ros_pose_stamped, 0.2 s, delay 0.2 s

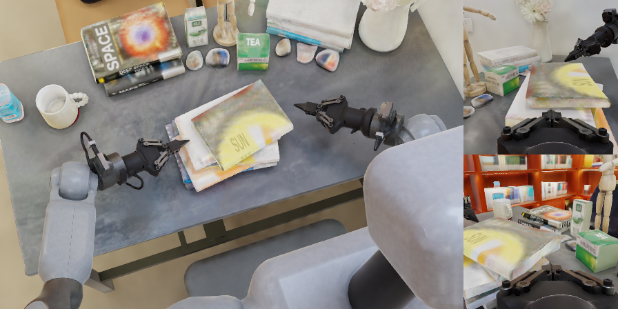R 474 -126 107, 62 72 -32, 76 -65 0, 0. L 468 156 109, 21 -93 -32, -98 -22 0, 0. Camera -8 200 1397, 30 -10 -95, -31 -95 0
right_pose: {position: {x: 0.4743, y: -0.1257, z: 0.1072}, orientation: {x: -0.738, y: -0.338, z: -0.532, w: 0.242}}
right_gripper: {position: 0.0000}
left_pose: {position: {x: 0.4677, y: 0.1558, z: 0.1095}, orientation: {x: 0.635, y: -0.506, z: 0.455, w: 0.366}}
left_gripper: {position: 0.0000}

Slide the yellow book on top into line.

right_pose: {position: {x: 0.4782, y: -0.1186, z: 0.1051}, orientation: {x: -0.732, y: -0.341, z: -0.535, w: 0.249}}
left_pose: {position: {x: 0.4680, y: 0.1536, z: 0.1093}, orientation: {x: 0.632, y: -0.505, z: 0.459, w: 0.368}}
